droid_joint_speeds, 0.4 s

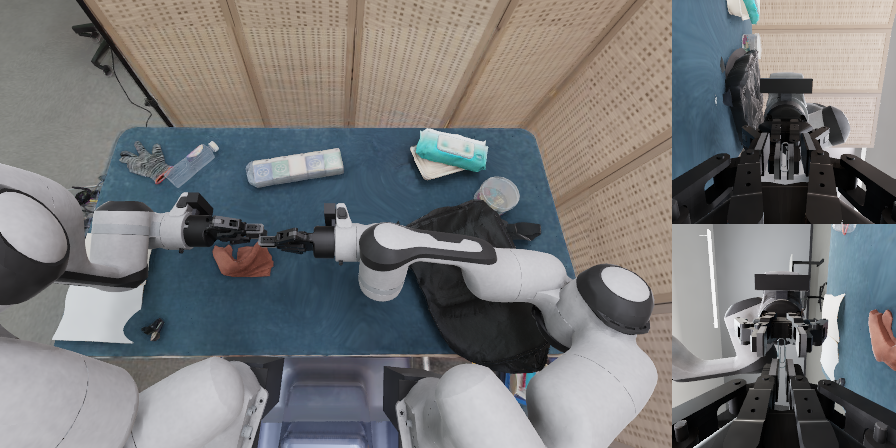R joints 121 -100 -109 -151 1 180 -68, 338 173 185, -7 100 -1, 1 -1 -100, 6. L joints 35 19 -2 -143 -62 82 29, 361 202 186, 7 -100 0, 0 0 100, 29. Camera 134 2 851, 36 2 -93, 8 -100 0

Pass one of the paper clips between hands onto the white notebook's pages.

[0.00, 0.00, 0.00, 0.00, 0.00, 0.00, 0.00, 1.00, 0.00, 0.00, -0.01, 0.01, 0.01, 0.01, 0.00, 1.00]
